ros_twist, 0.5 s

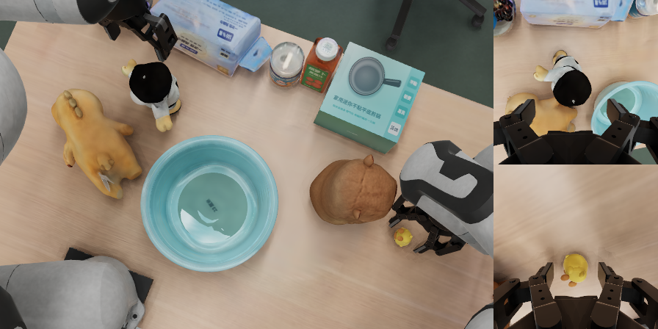R 310 -255 29, -38 17 -91, -45 -89 3, 55. L 409 290 243, -14 -11 -98, -11 -99 12, 85. Camera 147 8 1008, 18 7 -98, 35 -94 0

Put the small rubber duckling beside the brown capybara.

right_twist: {linear: {x: 0.041, y: -0.020, z: 0.130}, angular: {x: 0.00, y: 0.00, z: 0.00}}
right_gripper: {position: 0.055}
left_twist: {linear: {x: 0.000, y: 0.000, z: 0.000}, angular: {x: 0.00, y: 0.00, z: 0.00}}
left_gripper: {position: 0.085}
